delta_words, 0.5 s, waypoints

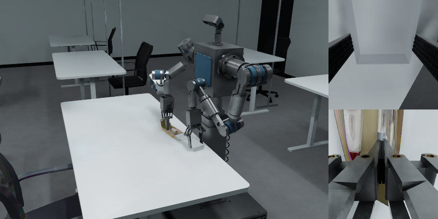R 19 832 1933, 1 100 0, -86 1 -51, 0. L 185 841 1690, 9 99 -14, 86 -1 52, 73. Camera 861, 0 34 94, 100 0 0

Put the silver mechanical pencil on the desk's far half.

R right 11 away 6 cw 9 L right 0 close 8
